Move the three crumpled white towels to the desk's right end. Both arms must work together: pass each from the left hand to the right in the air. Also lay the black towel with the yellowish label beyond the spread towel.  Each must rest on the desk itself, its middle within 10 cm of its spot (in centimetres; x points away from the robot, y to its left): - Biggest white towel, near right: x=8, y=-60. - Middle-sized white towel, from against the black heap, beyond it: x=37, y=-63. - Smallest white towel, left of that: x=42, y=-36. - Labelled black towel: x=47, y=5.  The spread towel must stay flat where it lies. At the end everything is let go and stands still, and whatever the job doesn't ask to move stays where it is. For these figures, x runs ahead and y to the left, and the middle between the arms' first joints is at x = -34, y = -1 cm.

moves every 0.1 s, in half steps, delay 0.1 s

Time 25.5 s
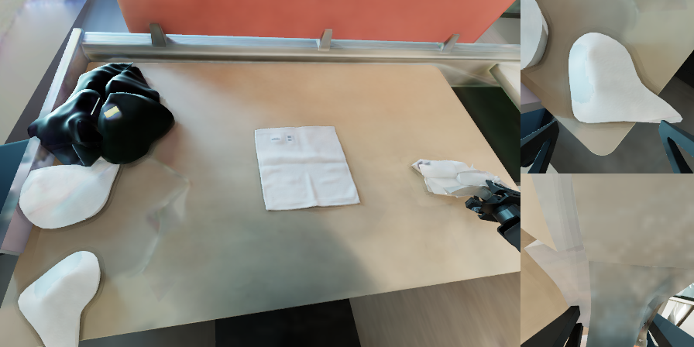C562 R692645322514537592507407537046e685604204 L404632236518589543567521429099e428534174

R501510494
R500508496
R500506496
R500504496
R500504496
R498504496
R498504496
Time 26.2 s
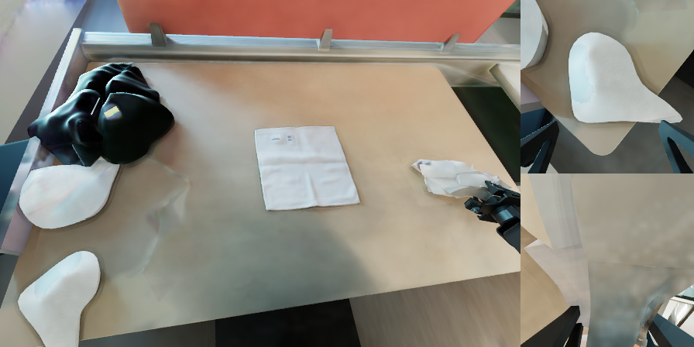C562 R692646322514538592507407537046e685604204 L404632236518589543567521429099e428534174

hold
hold
hold
hold
hold
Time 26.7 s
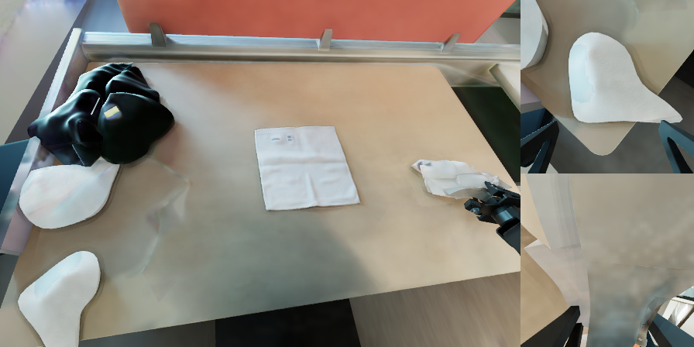C562 R692647321514538591507408538046e685604204 L404632236518589543567521429099e428535174

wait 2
R500498502500498500540 L503510512
R500498502500498500540 L506520523
R502496502500500498540 L514534538500500498500
R505480511504500498529 L518540556
R503476512506500499515 L518548556502504498500
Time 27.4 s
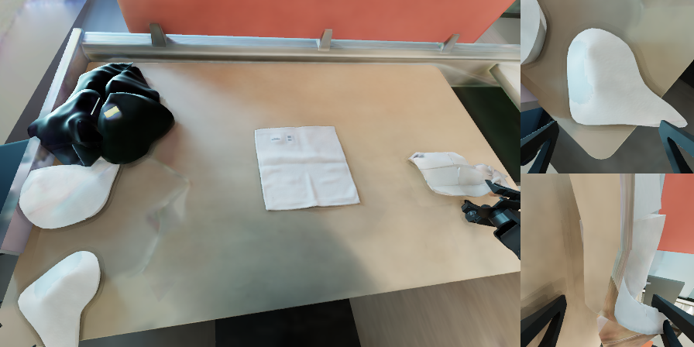C562 R692650320514541590507409540094e684604203 L405637239517589543569521430099e426536179

R505478513506500499506 L511552547
R501480494 L507556527
R499484474 L506554523
R494484447 L504556517
R487490432 L505560509e488520577
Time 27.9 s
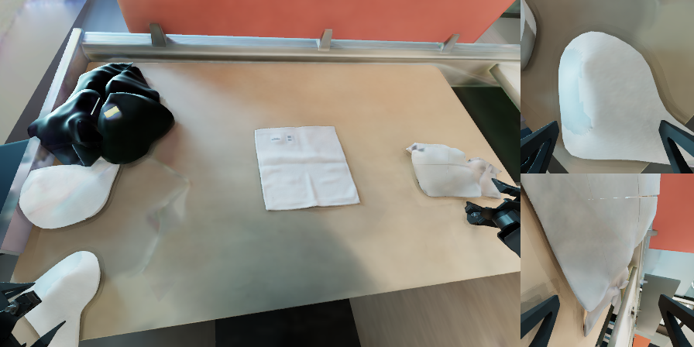C562 R692647316514540591506408539099e684603198 L407649245517587546569523431099e423540191

R484488428 L503540506496502502460e492512555
R480488427 L504526502492504501460
R482486426 L503516506494504501460
R484486426 L510520499494504499460
R478466441504496502500 L512518499494504499460
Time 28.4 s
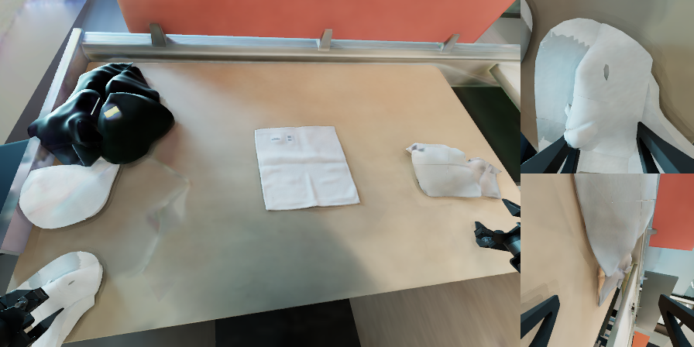C562 R689645298514540591506408539099e683597184 L406652246516587547570524433051e422542197

R473448457508492501500 L512518499494504499460
R468430480514488500500 L512518499494504499460
R469426491514488502500 L512518499494504499490
R466428498514488502500 L512518499494504499490
R462428502514486502500 L512518499494504499490
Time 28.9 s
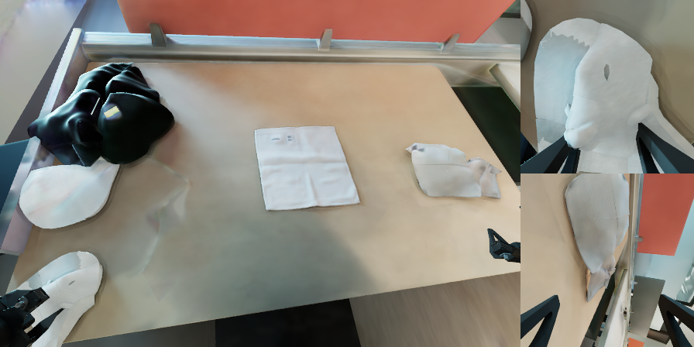C562 R683631293506532595503405532099e682591175 L406652246516587547570524433051e422542197

R453434509514484502500 L512518499494504499490
R450438515516482500500 L512518499494504499490
R441448524518480500500 L512518499494504499490
R440454530518482498500 L512518499494504499490
R433460539518480498500 L512518499494504499490
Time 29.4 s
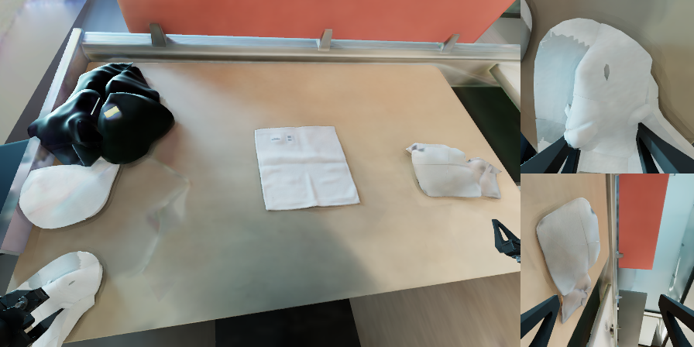C562 R672619295493520598501402520099e682590174 L406652246516587547570524433051e422542197

R427460544520478500500 L512518499494504499490
R431464541518480500500 L512518499494504499490
R442470534514484500500 L512518499494504499490
R453474527512486499500 L512518499494504499490
R470478519510490499500 L512518499494504499490
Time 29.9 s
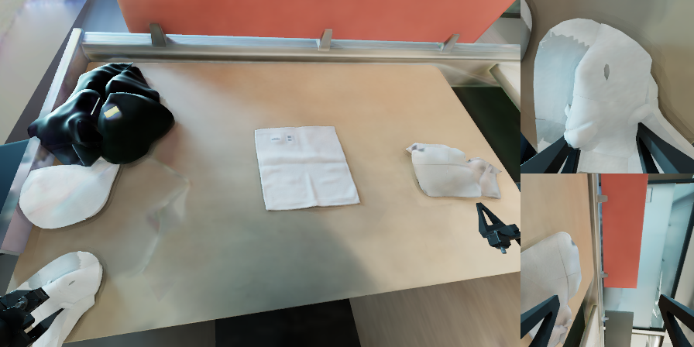C562 R659614303480508598500400508099e683595181 L406652246516587547570524433051e422542197

R474482517508492499500 L512518499494504499490
R472484517508492499500 L512518499494504499490
R472482517508492499500 L512518499494504499490
R478482516506494499500e510500521 L512518499494504499490
R480484514506494499500e510498521 L512518499494504499490
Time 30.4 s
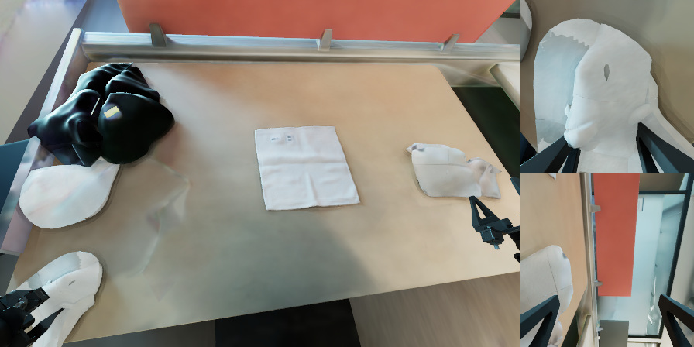C562 R654612305476504597500400504099e683597184 L406652246516587547570524433051e422542197

R478484514506492499500 L512518499494504499490
R480484514506494499500 L512518499494504499490
R480486514506494499500 L512518499494504499490
R485486510506496499500 L512518499494504499490
R491490509 L512518499494504499490
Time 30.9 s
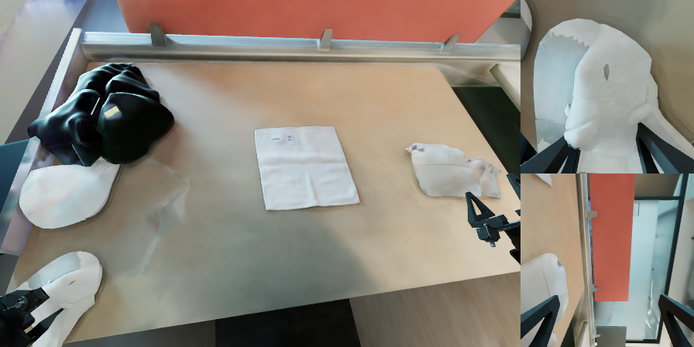C562 R651610307473501596500400501099e684598186 L406652246516587547570524433051e422542197

R495492506 L512518499494504499490
R495492506 L512518499494504499490
R495492506 L512518499494504499490
R495492506 L512518499494504499490
R495494506 L512518499494504499490
R498496504 L512518499494504499490
L512518499494504499490
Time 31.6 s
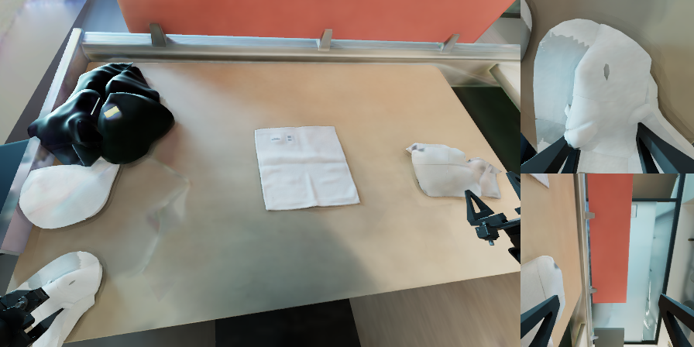C562 R650609307472500596500400500099e684598188 L406652246516587547570524433051e422541197

L512518499494504499490
L512518499494504499490
L512518499494504499490
L512518499494504499490
L512518499494504499490
R486498500500494500500 L514500500494506499490
R470498501500488500500 L518484502494506499490
R456498501500482502500 L519456506
R446498500500478502500 L519434510502504496490
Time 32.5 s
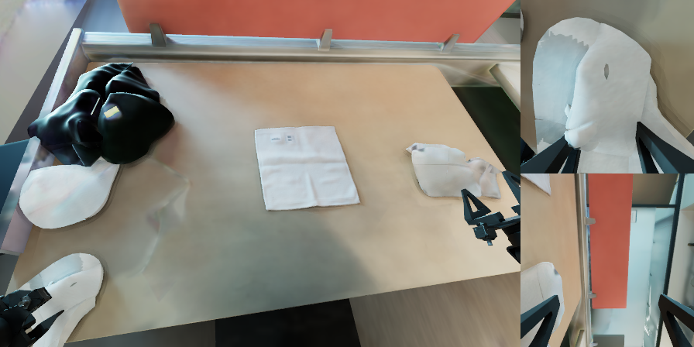C562 R646610308465500594499400500099e685598190 L408651242517590539568518429049e422540194

R439496501502476502500 L514414534510504497490
R436496501502476502500 L518418538508504499460
R436496501502476502500 L532422542508506499460
R434496501502474502500 L540426543508508497460
R436496501502474502500 L551432550509510495490e508482481
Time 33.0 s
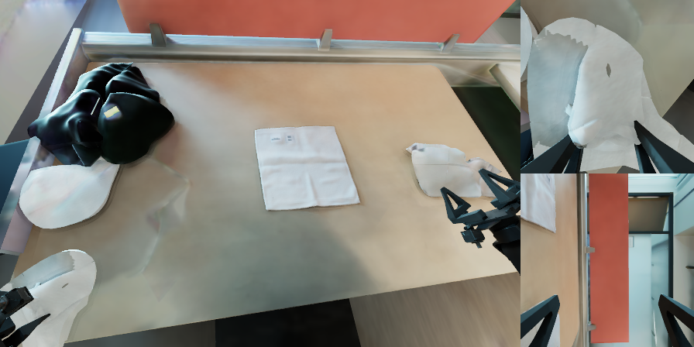C562 R630609308446499584501400499099e686600197 L412634245520590539566517427046e425534183

R437498501500474502500 L557438552507512495490e505486490
R439502501500476502500 L564454543501516494490
R439500503500476502500 L566462539503514494490
R439502503500476502500 L567462546504514496490
R439500501502476502500 L573464548503516494490
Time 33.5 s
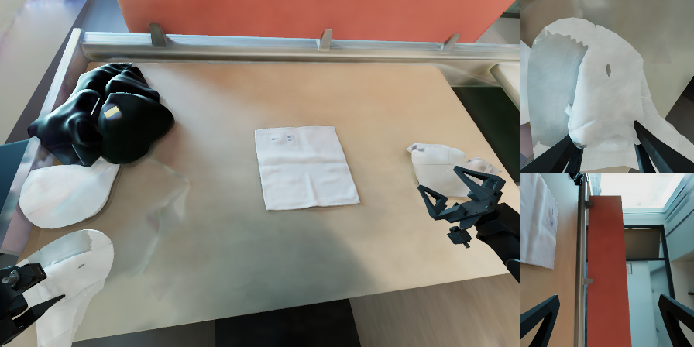C562 R613608308427496569503400498099e686603208 L425623253525589537561515422046e426532180

R441506504500476500500 L575462550503516492490
R441508506498478502500 L575466554503516494490
R441506506500478502500 L578466557505518494490
R439506503500478504500 L580466555505518492490
R437508505497478506500 L578468555505516492490
